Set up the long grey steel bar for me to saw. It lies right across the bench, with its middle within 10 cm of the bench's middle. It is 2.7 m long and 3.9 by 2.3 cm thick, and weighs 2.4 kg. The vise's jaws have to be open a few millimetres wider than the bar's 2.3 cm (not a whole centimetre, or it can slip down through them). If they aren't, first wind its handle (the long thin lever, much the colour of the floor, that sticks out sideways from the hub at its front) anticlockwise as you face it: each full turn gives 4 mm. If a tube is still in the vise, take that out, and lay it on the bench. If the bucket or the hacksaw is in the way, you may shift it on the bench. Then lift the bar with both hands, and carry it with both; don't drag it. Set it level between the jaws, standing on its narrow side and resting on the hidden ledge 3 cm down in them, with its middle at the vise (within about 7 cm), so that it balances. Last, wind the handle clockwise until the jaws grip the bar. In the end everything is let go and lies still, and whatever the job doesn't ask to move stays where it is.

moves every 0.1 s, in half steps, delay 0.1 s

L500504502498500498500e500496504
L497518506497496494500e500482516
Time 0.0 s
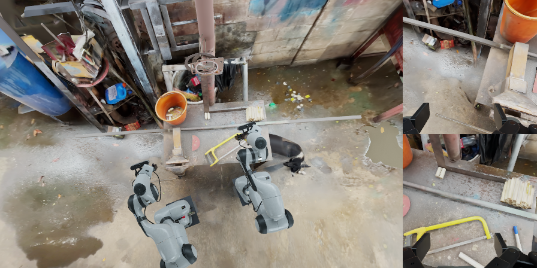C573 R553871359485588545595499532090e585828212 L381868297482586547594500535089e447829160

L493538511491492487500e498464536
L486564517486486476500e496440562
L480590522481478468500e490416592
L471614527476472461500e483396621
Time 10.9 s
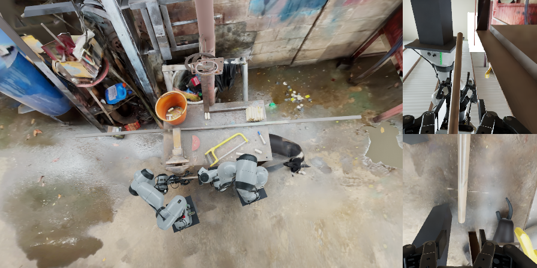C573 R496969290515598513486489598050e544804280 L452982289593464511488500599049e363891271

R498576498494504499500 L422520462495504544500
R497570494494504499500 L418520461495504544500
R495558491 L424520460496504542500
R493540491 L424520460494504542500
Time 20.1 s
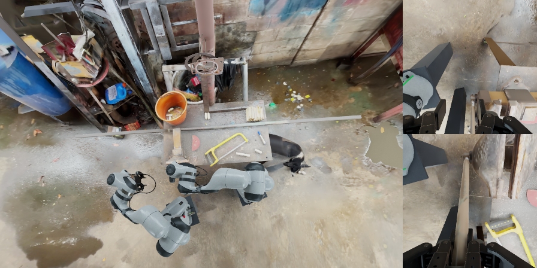C573 R453893286520598503490499599018e555801266 L372892272528596502490501599049e443806194

R458472500497500506490
R464474500
R470476501
R474476501
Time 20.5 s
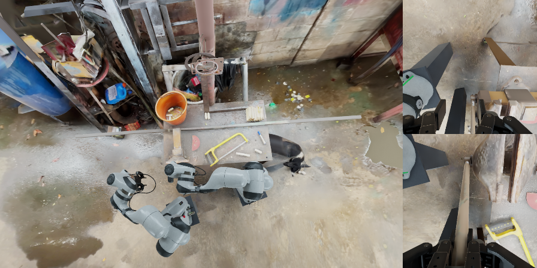C573 R451893285519598502490500599018e554801267 L372892272528596502490501600049e443806194

R476478501
R478478502
R480478502
R482480502
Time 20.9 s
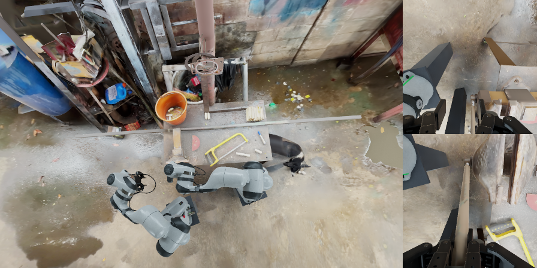C573 R449892285519598502490500599018e553801268 L372892272528596502490501600049e443806194

R486480503
R494482503
R500484504
R504486504
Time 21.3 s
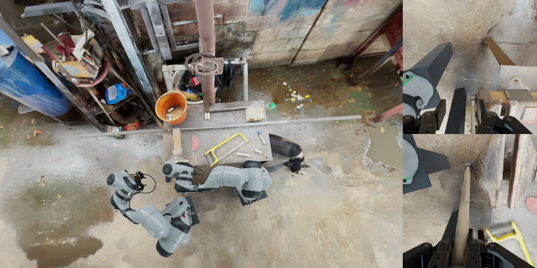C573 R447892285518598501490501599018e552802269 L372892272528596502490501600049e443806194

R508486505
R508486505
R508486505
R508486505502500500540
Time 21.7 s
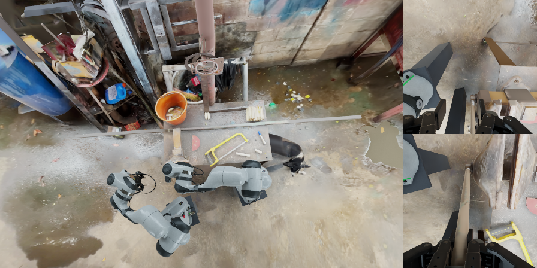C573 R447892285517598501490501599018e552802269 L372892272528596502490501600049e443806194

R508486505502500500540
R508486505502500500540
R512498501500500498533
R521530492498498496521
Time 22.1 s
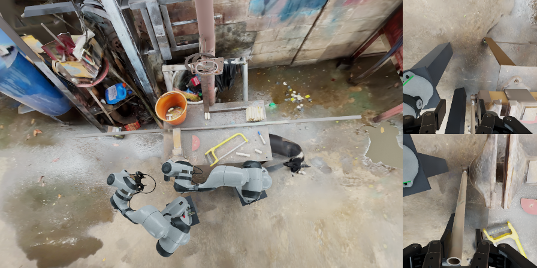C573 R445885287515599502491499600046e552801269 L372892272528596502490501600049e443806194

R521548488499496494508
R517548488497496494500
R509538489
R499522490
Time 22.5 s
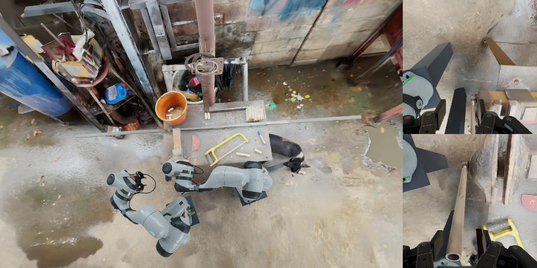C573 R448888287518598502490499600060e553801268 L372892272528596502490501600049e443806194

R493510493
R492500495
R492498497
R494498499
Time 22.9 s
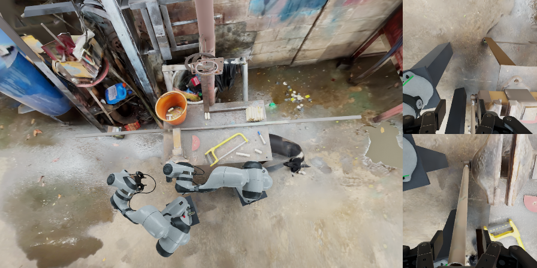C573 R448890286518598503489499599060e553801268 L372892272528596502490501600049e443806194

R510482501
R524466502
R545446509
R567428513
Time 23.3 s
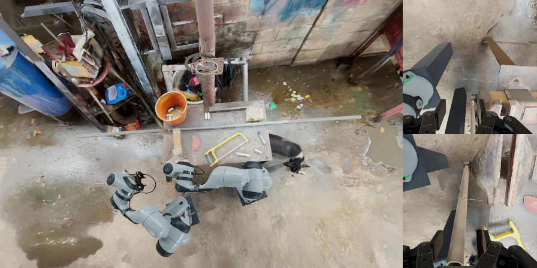C573 R449889286518598501489501599060e555801267 L372892272528596502490501600049e443806194

R567430511
R574442526502506502500
R580460541504510502500
R574478540502512500500
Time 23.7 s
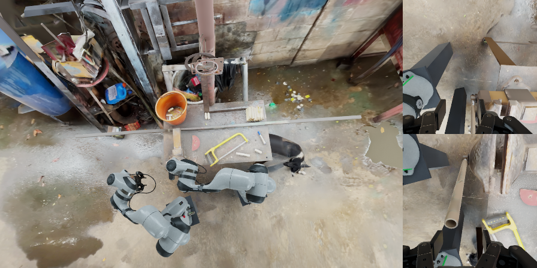C573 R455880290517599501490500599060e560801263 L372892272528596502490501600049e443806194

R574492546502524500500
R569498549502536502500
R572502560502540504500 L514498503
R575502570504542504500 L527496507502500502500
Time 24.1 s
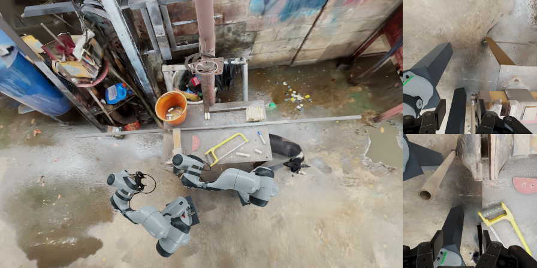C573 R464879299516599500502499600060e566801259 L372892272528596502490500600049e443806193

R573502572503540506500 L539494508
R571504572505540507500 L555492512499498506500
R571504570505540507500 L567488513497496508500
R569504568505540507500 L575488514497496508500
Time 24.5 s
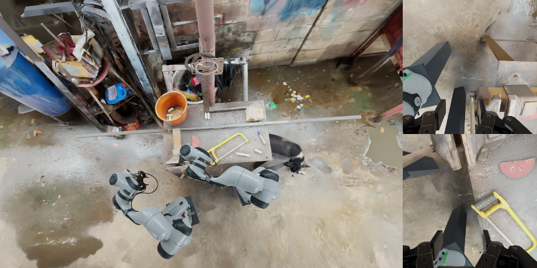C573 R473879309514599499517499599060e569801256 L377891273527596503492499600049e445808191

R569504568505540507500 L583486513497496508500
R569504570505540507500 L587486513497496508500
R567504569505538507500 L589486513497494510500
R569504570505538507500 L591486514497494510500
